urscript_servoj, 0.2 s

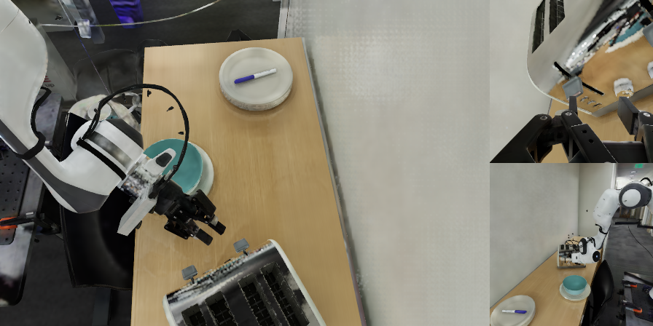R joints 8 37 -19 -121 -146 142 53, 644 -195 138, 73 -54 -43, -60 -20 -77, 49. Camera 701 -424 926, 3 45 -89, 100 -6 0
servoj([0.1377, 0.6384, -0.3245, -2.1062, -2.5486, 2.4835, 0.9253])
rq_move(115)

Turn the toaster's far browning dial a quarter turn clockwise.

halt
